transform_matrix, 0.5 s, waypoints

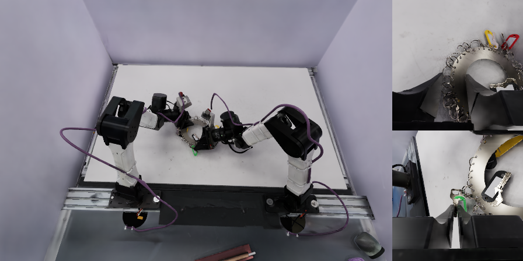R 225 68 44, 1 92 -39, 65 -30 -70, 9. L 375 104 34, 37 -83 -41, -89 -44 9, 42. Camera -186 41 880, 51 3 -86, 3 -100 -2
right matrix: 0.763 0.646 0.008 0.225 0.244 -0.300 0.922 0.068 0.599 -0.702 -0.387 0.044; gripper: 0.009
left matrix: 0.256 -0.894 0.369 0.375 -0.338 -0.440 -0.832 0.104 0.906 0.088 -0.415 0.034; gripper: 0.042

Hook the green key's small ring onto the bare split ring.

right matrix: 0.765 0.644 0.006 0.224 0.249 -0.305 0.919 0.068 0.594 -0.701 -0.394 0.041; gripper: 0.000
left matrix: 0.263 -0.889 0.374 0.374 -0.350 -0.449 -0.822 0.105 0.899 0.085 -0.429 0.031; gripper: 0.032
